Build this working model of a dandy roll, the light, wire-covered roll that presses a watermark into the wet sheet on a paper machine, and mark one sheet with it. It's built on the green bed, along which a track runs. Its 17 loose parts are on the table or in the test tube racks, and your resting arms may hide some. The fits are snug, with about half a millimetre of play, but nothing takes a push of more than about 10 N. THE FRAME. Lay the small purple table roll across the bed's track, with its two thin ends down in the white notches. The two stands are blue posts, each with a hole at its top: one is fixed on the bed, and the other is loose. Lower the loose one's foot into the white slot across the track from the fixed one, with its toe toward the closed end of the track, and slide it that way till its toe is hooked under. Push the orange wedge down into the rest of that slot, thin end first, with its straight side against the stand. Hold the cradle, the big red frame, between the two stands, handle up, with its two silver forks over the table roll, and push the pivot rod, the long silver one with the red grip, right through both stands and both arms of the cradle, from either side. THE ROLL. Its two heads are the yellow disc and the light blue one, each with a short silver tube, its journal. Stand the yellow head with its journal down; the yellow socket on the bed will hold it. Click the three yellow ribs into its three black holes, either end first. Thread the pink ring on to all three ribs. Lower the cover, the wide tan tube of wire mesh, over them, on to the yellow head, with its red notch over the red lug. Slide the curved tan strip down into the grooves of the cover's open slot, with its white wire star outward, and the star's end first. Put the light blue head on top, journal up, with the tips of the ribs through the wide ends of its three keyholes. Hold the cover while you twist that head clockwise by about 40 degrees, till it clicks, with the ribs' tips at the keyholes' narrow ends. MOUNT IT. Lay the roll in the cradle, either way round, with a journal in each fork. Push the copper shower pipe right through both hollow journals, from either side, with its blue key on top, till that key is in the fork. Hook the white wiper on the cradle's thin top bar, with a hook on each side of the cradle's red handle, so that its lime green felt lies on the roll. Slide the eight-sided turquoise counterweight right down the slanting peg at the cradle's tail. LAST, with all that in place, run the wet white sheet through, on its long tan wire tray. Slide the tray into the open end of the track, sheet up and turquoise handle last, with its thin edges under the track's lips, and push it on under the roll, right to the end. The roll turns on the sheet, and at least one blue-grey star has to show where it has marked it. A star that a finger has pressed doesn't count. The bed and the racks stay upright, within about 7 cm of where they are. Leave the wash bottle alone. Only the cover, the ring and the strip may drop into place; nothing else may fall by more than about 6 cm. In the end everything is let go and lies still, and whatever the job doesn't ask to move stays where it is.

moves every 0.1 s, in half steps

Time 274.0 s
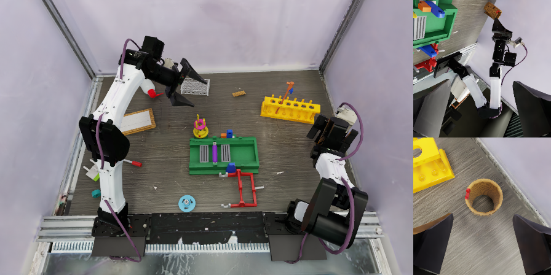C561 R609711373551550570582498442083 L488667393581558506550426544087

R497506497 L510462488475512464500
R497506497 L508468483481510472500
R497506497 L507472482486510479500
R497506497 L508474483490508481500
R497504497 L507476485491508482500
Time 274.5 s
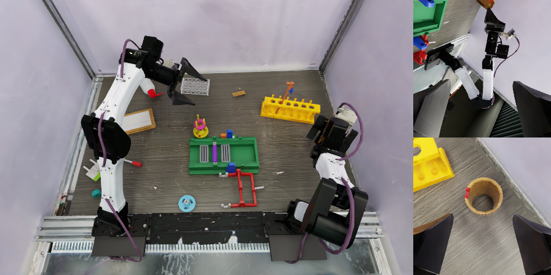C561 R609711373550551570582498442083 L489665393585552501546425548087

R498504499 L506478487493508484500
L504482488493506487500
L502486491494506488500
L502492494496504492500
L501496496
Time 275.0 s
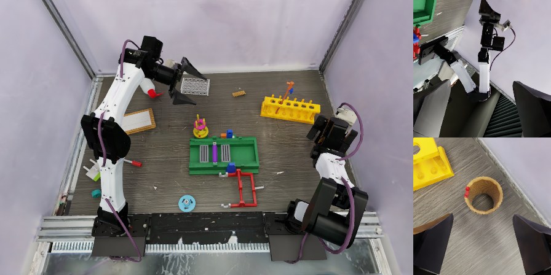C561 R609711373550551570582498442083 L489662392588547497542423548087

hold
L500504500
L500506500
L500506500
L500506500
L500506500
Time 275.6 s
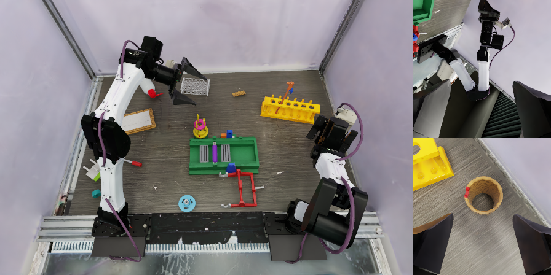C561 R609711373550551570582498442083 L489662392589546496542423549087

L499504502
hold
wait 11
R507510508501508498500
R512520517503516500500
R518528525503526500500
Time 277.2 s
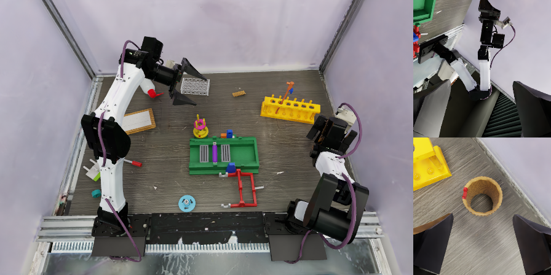C561 R610714374552553567580497440083 L489663392589546496542423549087

R519526528506528499500
R518506525508524499500
R523490526513518497500
R526482529514512496500
R523482532512508494500
